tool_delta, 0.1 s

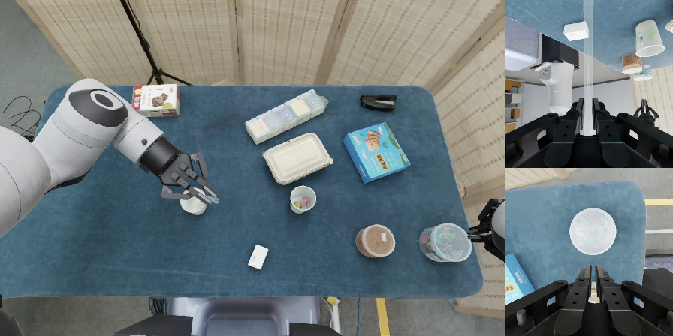R 489 611 73, 0 100 0, -6 0 -100, 6. L -105 595 159, 73 42 -54, 61 -4 79, 11. Camera 821, 0 94 35, 100 0 0

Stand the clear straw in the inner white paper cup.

R500500500500500500501 L505494479497489497500
